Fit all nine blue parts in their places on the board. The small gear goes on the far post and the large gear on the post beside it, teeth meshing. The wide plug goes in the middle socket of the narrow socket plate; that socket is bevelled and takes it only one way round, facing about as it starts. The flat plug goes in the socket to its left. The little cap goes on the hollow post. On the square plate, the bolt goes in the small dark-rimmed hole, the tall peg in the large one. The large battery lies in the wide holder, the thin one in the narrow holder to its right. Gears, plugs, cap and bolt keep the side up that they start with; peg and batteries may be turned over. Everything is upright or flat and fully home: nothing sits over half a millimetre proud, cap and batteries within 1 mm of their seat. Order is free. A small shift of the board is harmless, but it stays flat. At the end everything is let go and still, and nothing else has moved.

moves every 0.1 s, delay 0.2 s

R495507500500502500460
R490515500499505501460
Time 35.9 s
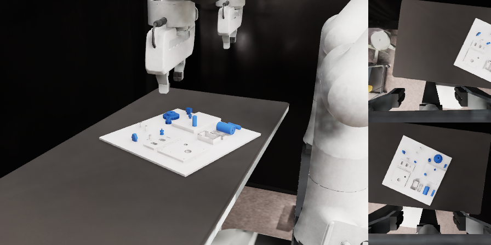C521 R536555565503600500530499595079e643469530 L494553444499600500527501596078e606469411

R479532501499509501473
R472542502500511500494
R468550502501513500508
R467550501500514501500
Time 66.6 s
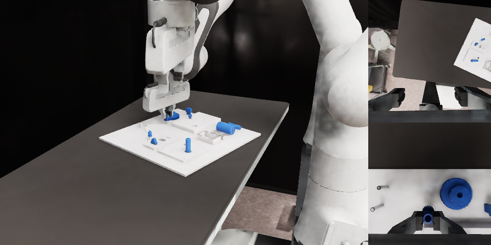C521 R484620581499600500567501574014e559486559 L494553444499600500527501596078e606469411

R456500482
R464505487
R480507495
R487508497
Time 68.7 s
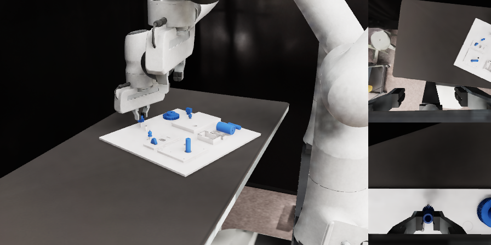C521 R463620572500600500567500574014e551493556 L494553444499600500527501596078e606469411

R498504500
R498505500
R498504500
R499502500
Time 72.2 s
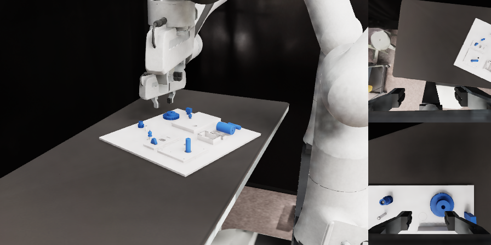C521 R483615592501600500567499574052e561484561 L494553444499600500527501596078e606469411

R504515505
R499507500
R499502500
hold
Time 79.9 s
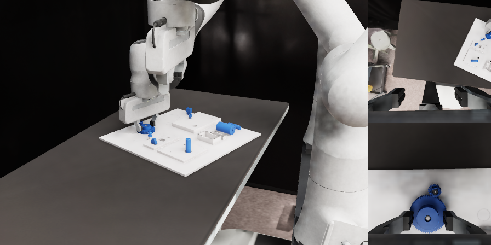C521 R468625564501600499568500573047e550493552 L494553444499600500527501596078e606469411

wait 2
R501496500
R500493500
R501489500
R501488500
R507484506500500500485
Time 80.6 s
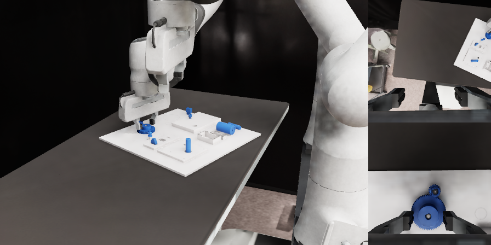C521 R468623564501600500568500573047e551492552 L494553444499600500527501596078e606469411

R512482512500499500485
R525483526
R534487535499499501505
R539493540
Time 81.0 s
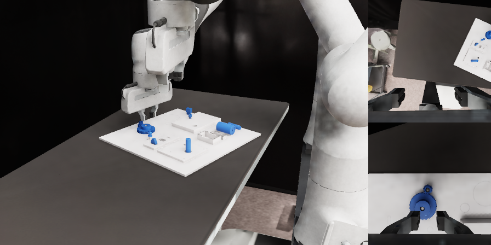C521 R471617568501600500567499574028e556487553 L494553444499600500527501596078e606469411

R539495540
R537499537500499500500
R537501538
R533505535500499500500
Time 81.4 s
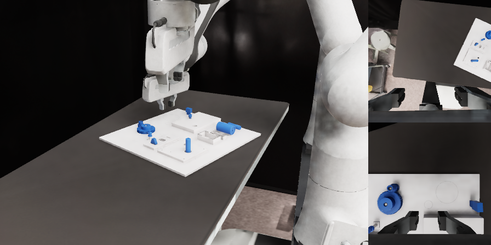C521 R487613585500600500567500575030e564481558 L494553444499600500527501596078e606469411

R530506531
R522508523500499501500
R518509519
R510510511
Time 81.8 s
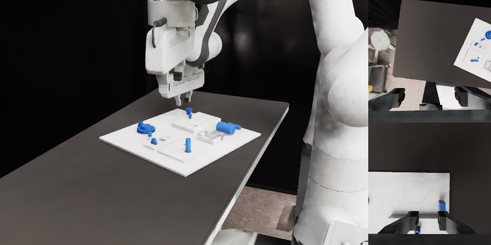C521 R500615599501600500566499575030e568479563 L494553444499600500527501596078e606469411

R505511505
R500506500
R499502500
hold
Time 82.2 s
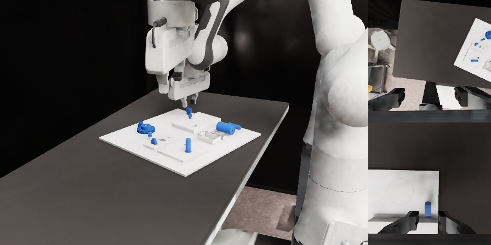C521 R505619603500600500565500576030e569480566 L494553444499600500527501596078e606469411

hold
hold
hold
R500504500500499500500
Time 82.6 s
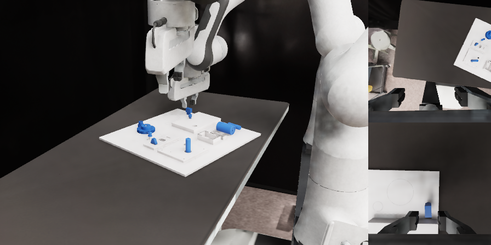C521 R505619603500600500565500576030e568481566 L494553444499600500527501596078e606469411

R500507500
R499510500500498500500
R499506501
R499505501
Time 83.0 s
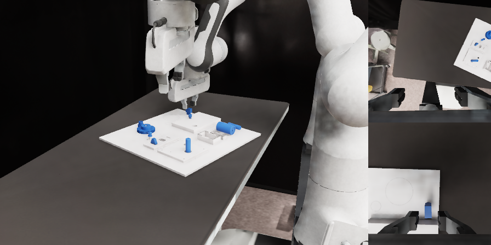C521 R505621603500600500564500577030e567481567 L494553444499600500527501596078e606469411

R500505501
R499506501
R499505501
R499503501
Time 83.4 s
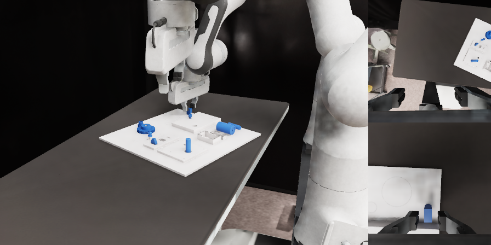C521 R505623603500600500564500577030e566483567 L494553444499600500527501596078e606469411

R500502501500500500470
R499502501500500500470
R499501501500500500485
R499501500500500500489
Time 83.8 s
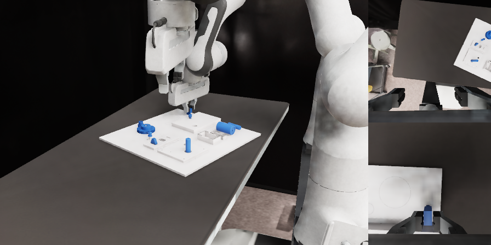C521 R505624603500600500564500577013e565483568 L494553444499600500527501596078e606469411

R500501500500500500489
R500501500500500500489
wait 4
R500496500
R500492500
R497483493
R495476485
R490477465
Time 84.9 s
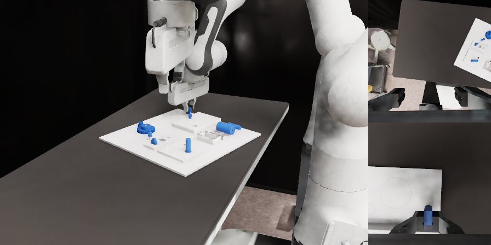C521 R504623603500600500564500577011e566483567 L494553444499600500527501596078e606469411

R487482453500501500490
R484489445
R484490447500502500490
R484494449
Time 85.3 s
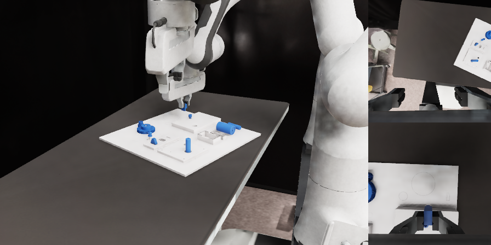C521 R499615588500600499564501577011e569478560 L494553444499600500527501596078e606469411

R483496448
R483499447501501500490
R482501448
R484505454500501499490
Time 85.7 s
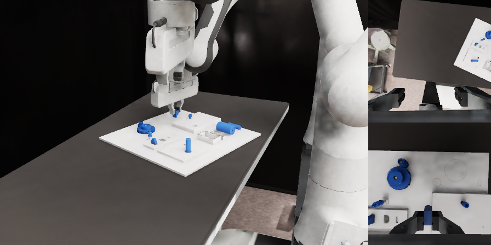C521 R492613565500600499565501576011e567477551 L494553444499600500527501596078e606469411

R485507459
R488508469500502500490
R490509474
R495509486
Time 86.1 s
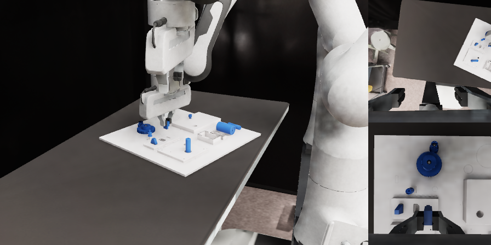C521 R485616546501600499566500575011e562480545 L494553444499600500527501596078e606469411

R497509495
R499504501
hold
R499497500
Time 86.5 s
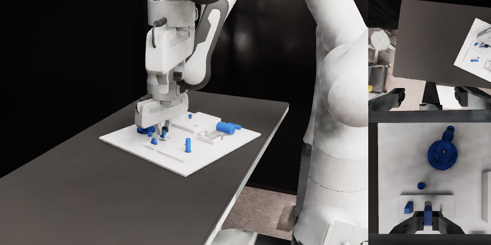C521 R483620540500600499567500574011e559482542 L494553444499600500527501596078e606469411

R500498500
R500498500
hold
hold
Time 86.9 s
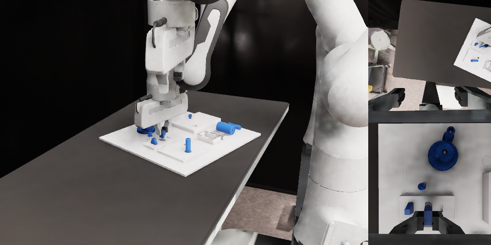C521 R483620540500600499567500574011e559483542 L494553444499600500527501596078e606469411

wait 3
R500503500
R500506500
R500507499
R499506500
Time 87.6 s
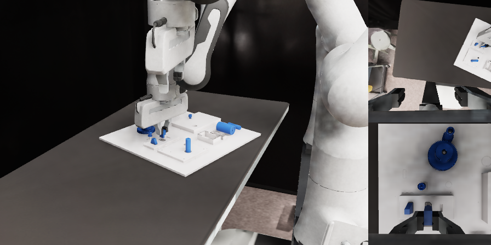C521 R483620540500600500567500574011e559483542 L494553444499600500527501596078e606469411

R498503500
R498503500
R499505500
R499505500
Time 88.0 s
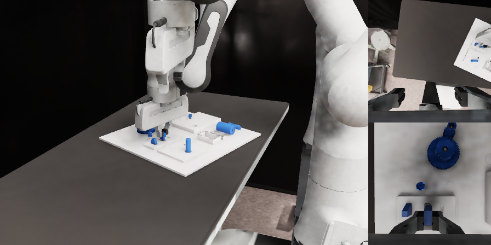C521 R483622540500600500567500574011e557484542 L494553444499600500527501596078e606469411

R499503500
hold
hold
hold
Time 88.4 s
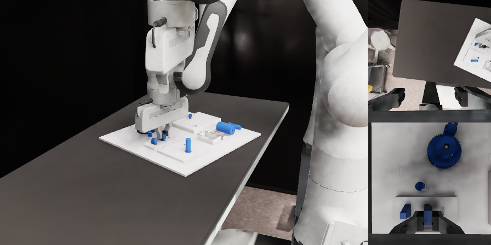C521 R483623540500600500567500574011e557484542 L494553444499600500527501596078e606469411

R499502500
R499504500
R499505500
R500504500
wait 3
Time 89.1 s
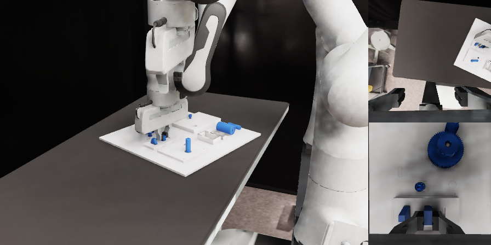C521 R483624540500600500567500574011e556485542 L494553444499600500527501596078e606469411

hold
R500501500500500500514
R500500500500500500509
R500500500500500500509
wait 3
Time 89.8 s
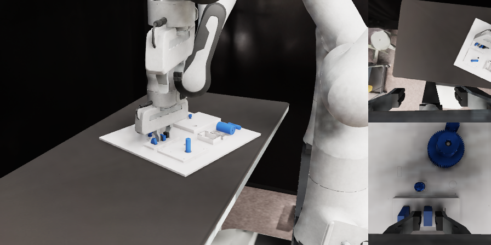C521 R483625540500600500567500574021e556485542 L494553444499600500527501596078e606469411

hold
hold
hold
hold
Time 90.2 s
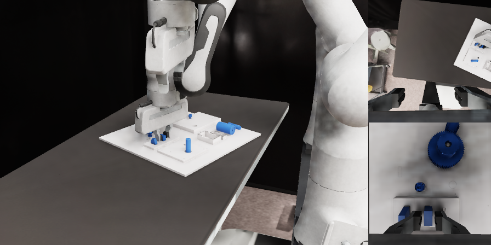C521 R483624540500600500567500574020e556485542 L494553444499600500527501596078e606469411

R500497500
R500493500
R500488500
R501486500
R506483509500500500510
R511481519500500500510
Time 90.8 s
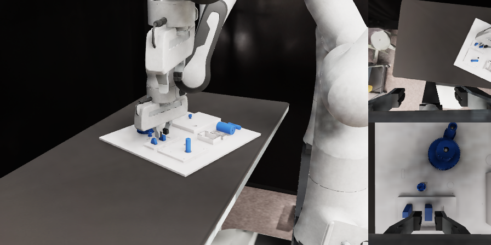C521 R483621540500600500567500574020e558483542 L494553444499600500527501596078e606469411

R520484538499500500507
R525488549
R528496555
R527498553
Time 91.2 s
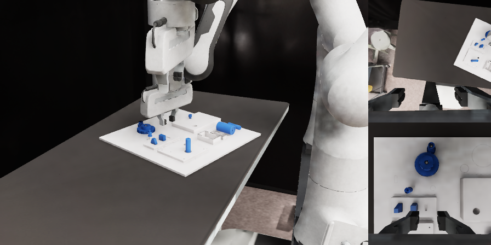C521 R488614551501600500567500574029e565478545 L494553444499600500527501596078e606469411

R526503548
R524505546
R518508536
R514510529
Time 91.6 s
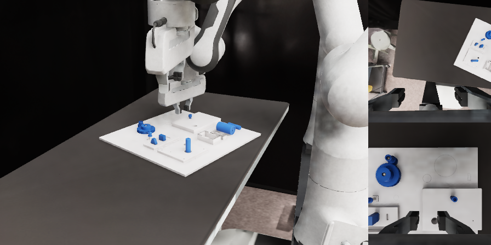C521 R500614574501600500567500574029e570475553 L494553444499600500527501596078e606469411

R507512515
R504512509
R500506502
R499502501
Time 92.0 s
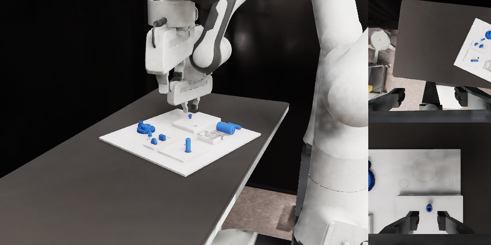C521 R506617584501600499567500574029e570476558 L494553444499600500527501596078e606469411

hold
hold
hold
R499504500
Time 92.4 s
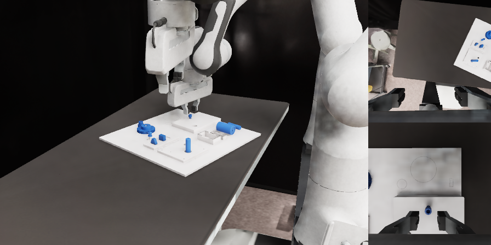C521 R506618584500600499567500574029e569477558 L494553444499600500527501596078e606469411

R499507500
R499509500
R499506500
R499504500
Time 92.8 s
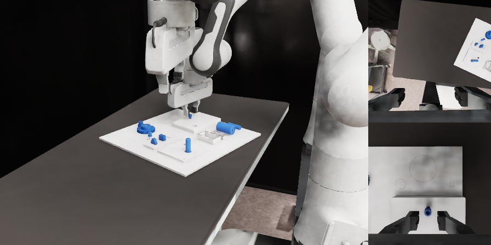C521 R506620585501600499567500574029e568478559 L494553444499600500527501596078e606469411

R499505500
R499506500
R499506500
R499503500
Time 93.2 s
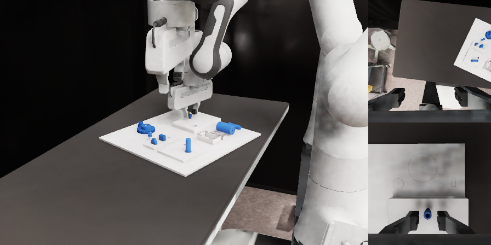C521 R506622585500600499567500574029e567479559 L494553444499600500527501596078e606469411

R499502500501500501471
R499501500501500501471
R500501500500500500486
R500501500500500499489
